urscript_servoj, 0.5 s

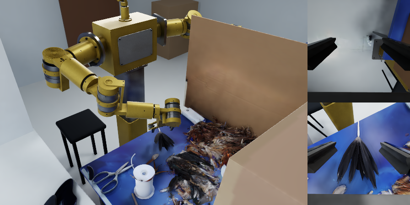R joints -15 84 2 -44 111 84 -98, 295 -53 68, -45 28 -85, 54 84 0, 90. L joints 34 49 -62 -114 -77 136 -70, 349 489 143, 0 2 -100, 1 -100 -2, 91. Camera 1036 -784 966, -61 55 -56, 67 74 0
servoj([-0.2562, 1.4589, 0.0367, -0.7763, 1.9292, 1.4690, -1.7085]) # right
rq_move(2) # right
servoj([0.5921, 0.8584, -1.0809, -1.9964, -1.3423, 2.3694, -1.2194]) # left
rq_move(0) # left

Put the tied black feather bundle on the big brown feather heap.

servoj([-0.3112, 1.4709, 0.0336, -0.7303, 1.9105, 1.4366, -1.7564]) # right
rq_move(0) # right
